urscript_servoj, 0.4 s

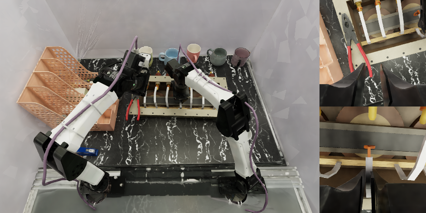R joints 34 130 119 -67 10 32, 388 -52 87, 27 -3 -96, 3 -100 4, 10. L joints -29 90 94 -54 -8 -10, 343 125 249, 62 -19 -76, -29 -96 0, 22. Camera -94 31 847, 51 2 -86, 1 -100 -2
servoj([0.5911, 2.2704, 2.0759, -1.1703, 0.1726, 0.5566]) # right
rq_move(228) # right
servoj([-0.5139, 1.5758, 1.6381, -0.9504, -0.1444, -0.1682]) # left
rq_move(194) # left

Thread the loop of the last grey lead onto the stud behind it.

servoj([0.5765, 2.2549, 2.0881, -1.0987, 0.2046, 0.5977]) # right
rq_move(255) # right
rq_move(190) # left
